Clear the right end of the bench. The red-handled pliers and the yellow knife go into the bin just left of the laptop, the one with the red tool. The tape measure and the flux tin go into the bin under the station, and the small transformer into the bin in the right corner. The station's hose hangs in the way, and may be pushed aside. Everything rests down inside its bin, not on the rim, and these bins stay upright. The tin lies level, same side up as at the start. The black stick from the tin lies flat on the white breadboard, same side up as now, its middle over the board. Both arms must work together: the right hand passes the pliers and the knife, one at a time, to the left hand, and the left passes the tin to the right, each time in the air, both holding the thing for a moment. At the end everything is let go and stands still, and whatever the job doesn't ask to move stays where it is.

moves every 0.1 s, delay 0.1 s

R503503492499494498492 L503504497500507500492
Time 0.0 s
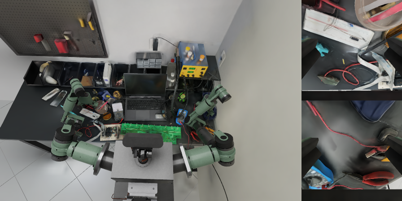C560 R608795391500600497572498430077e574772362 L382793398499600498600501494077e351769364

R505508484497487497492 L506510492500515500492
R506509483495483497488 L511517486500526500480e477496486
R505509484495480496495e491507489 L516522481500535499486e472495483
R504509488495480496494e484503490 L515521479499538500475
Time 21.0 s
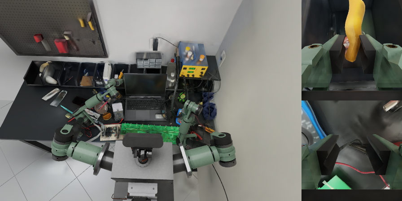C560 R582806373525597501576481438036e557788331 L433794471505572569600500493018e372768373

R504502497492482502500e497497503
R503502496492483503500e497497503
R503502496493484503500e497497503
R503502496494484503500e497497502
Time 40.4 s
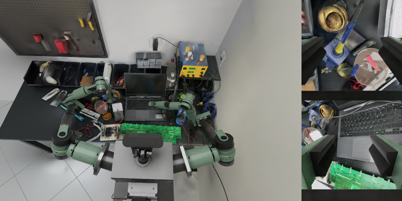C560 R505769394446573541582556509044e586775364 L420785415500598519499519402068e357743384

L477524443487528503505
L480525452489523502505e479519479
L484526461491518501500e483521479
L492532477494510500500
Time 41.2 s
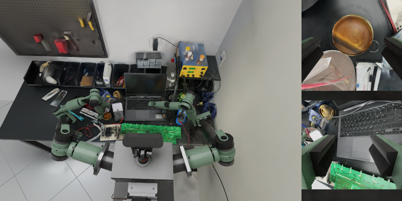C560 R505769394446573541582556509044e586775364 L411811392500600501460501408072e344757370

L500518499e502513490
L500509500e502510494
L500503499
hold
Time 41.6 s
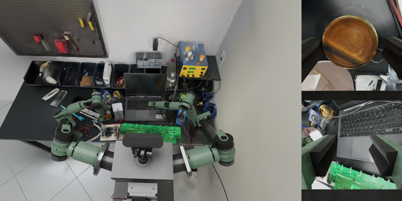C560 R505769394446573541582556509044e586775364 L411817391500600500460500408072e344761367

hold
L499500502
L499500504
L499504502
L499508500
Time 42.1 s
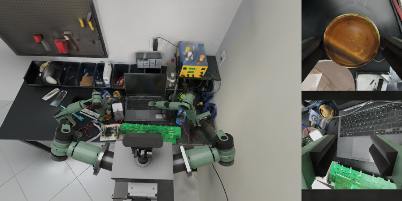C560 R505769394446573541582556509044e586775364 L411817392500600500460500408072e344761367

L500508501
L500508500
L500509500
L500500500
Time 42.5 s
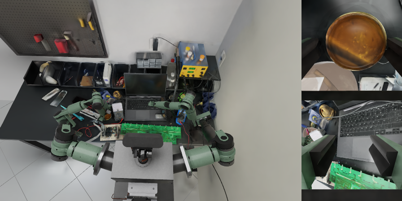C560 R505769394446573541582556509044e586775364 L411819393501600501460502408079e344761366

L500500500
L500503500500500500495
L502503499
L502502497
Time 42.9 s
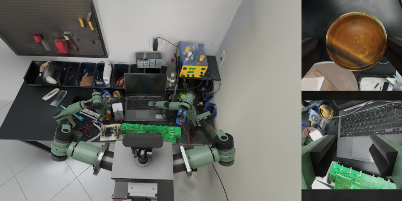C560 R505769394446573541582556509044e586775364 L411819393501600501460501408077e344761366

L500499499
hold
hold
L500497500
L500494499
L500496500
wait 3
L499500498
L499499496
L500501497
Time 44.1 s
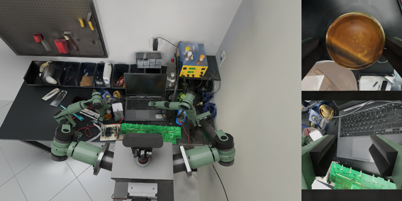C560 R505769394446573541582556509044e586775364 L411818392500600501460501408075e344761366

L500503499
L500505500
L499507500
L500509499
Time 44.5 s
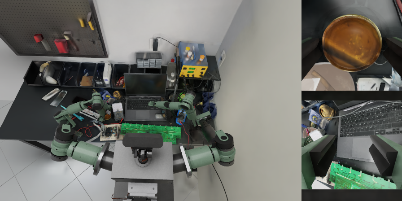C560 R505769394446573541582556509044e586775364 L411819391501600501460501408075e344762365

L500508500e503508495
L500505500e503506497
L500502499
hold
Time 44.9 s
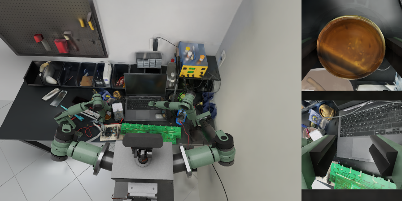C560 R505769394446573541582556509044e586775364 L411822391500600500460501408075e344764364

hold
L500500500500501500460
L500500500500501500460
L500498500500500500460
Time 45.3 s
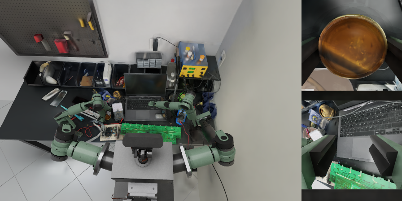C560 R505769394446573541582556509044e586775364 L411822391500600501459501409069e344764364

L500500500500500500460
L500499500500500500460
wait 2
L499493498
L499485496
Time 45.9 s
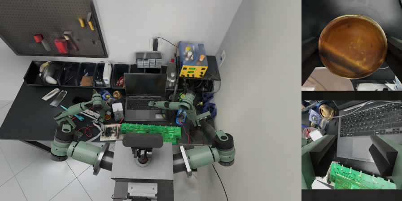C560 R505769394446573541582556509044e586775364 L411821391500600501459501409069e344763365

L499474494
L500465493500500498490
L504461494501498491490
L507462494502497485490
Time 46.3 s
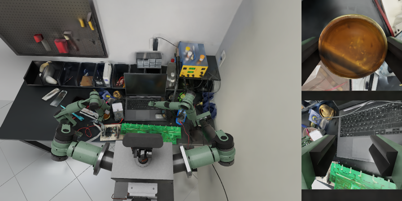C560 R505769394446573541582556509044e586775364 L411807388506600501461503408069e343761366

L516466497502496482490e487505486
L525471500501495481490e495511487
L541476504500495480490
L553479508500495480490
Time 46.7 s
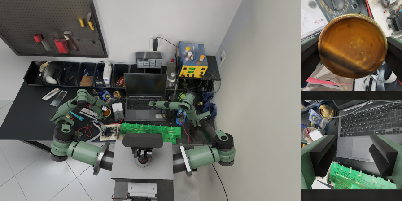C560 R505769394446573541582556509044e586775364 L422794389534594504470515406069e341763362

L559483510500496481490
L560486512499496482490
L560487513499496483490
L560487513499496483490
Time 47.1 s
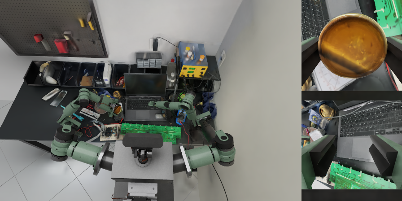C560 R505769394446573541582556509044e586775364 L448788392557582505480520404069e351771361

L560488513498496483490e539525495
L560489513497496484490e542525494
L558490513497496485490
L556490514498495486490
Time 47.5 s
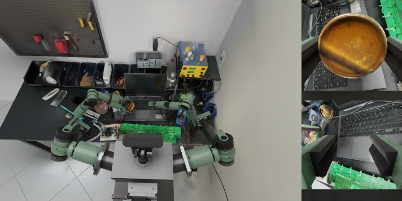C560 R505769394446573541582556509044e586775364 L473783397575566506491519402069e366780359

L549494511498496489490
L542498508498498492490
L535504506499499496490
L532508504
